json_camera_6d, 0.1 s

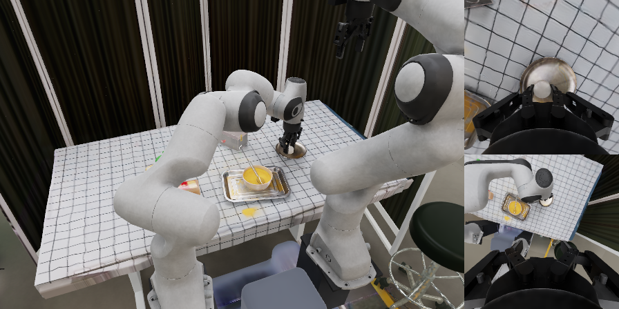R 360 -313 1003, 0 79 62, 81 -36 47, 85. L 254 -29 1450, 3 77 63, 73 -45 52, 37. Camera 889, 0 -79 -61
{"right": {"position": [0.360, -0.313, 1.003], "rotation": [-0.591, -0.500, 0.633, 0.806, -0.364, 0.466], "gripper": 0.085}, "left": {"position": [0.254, -0.029, 1.450], "rotation": [-0.687, -0.446, 0.574, 0.726, -0.451, 0.519], "gripper": 0.037}}

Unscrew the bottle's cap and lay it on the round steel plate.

{"right": {"position": [0.359, -0.311, 1.005], "rotation": [-0.590, -0.499, 0.635, 0.807, -0.363, 0.465], "gripper": 0.085}, "left": {"position": [0.255, -0.031, 1.454], "rotation": [-0.681, -0.454, 0.575, 0.732, -0.450, 0.512], "gripper": 0.059}}
